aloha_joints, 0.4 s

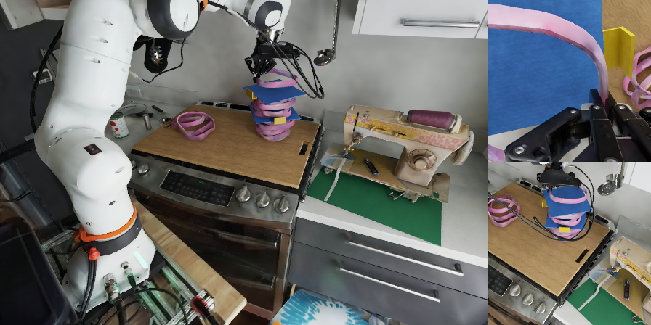R joints 3 29 4 -78 19 111 -62, 714 152 320, 4 32 -94, -88 47 12, 6. Camera -78 -518 646, 59 56 -59, 68 -73 -2
[0.051, 0.499, 0.068, -1.363, 0.325, 1.943, -1.077, 0.07]

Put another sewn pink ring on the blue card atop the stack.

[0.064, 0.502, 0.057, -1.361, 0.319, 1.941, -1.065, 0.00]
